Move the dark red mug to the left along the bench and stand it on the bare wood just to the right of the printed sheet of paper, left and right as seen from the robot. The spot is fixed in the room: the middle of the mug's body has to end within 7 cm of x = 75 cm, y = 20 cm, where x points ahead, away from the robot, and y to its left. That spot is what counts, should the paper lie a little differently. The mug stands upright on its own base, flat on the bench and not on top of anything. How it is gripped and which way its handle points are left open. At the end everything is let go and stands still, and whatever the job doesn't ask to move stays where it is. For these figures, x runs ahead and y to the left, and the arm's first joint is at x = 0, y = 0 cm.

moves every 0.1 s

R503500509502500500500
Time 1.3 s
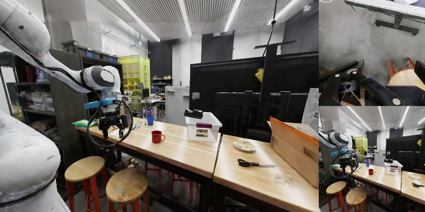C510 R452562379509593465407521531088e401461298

R506500519503501499500
R512501535506502498495
R516501548507503498495
R522503562509504497492
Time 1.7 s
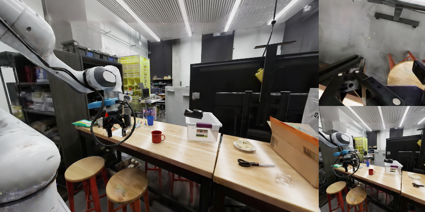C510 R455562388511595472408520533083e403459302

R527505573510505497500
R530509579510505496492
R531511582510505496500
R531514583510505496493
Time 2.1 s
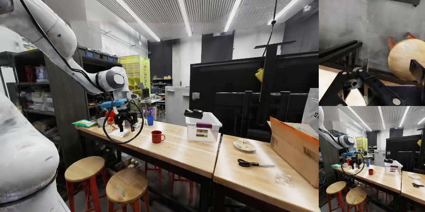C510 R462564409514598484410519538075e411456315

R531515583511505496500
R531517583511505496492
R531518583511505496495
R530520583511505496492
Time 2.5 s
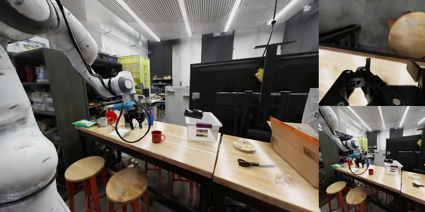C510 R470568432518598496412518543066e421457331

R530521583511505496500
R529524583512505496493
R529526583512506496500
R528528579512505497494
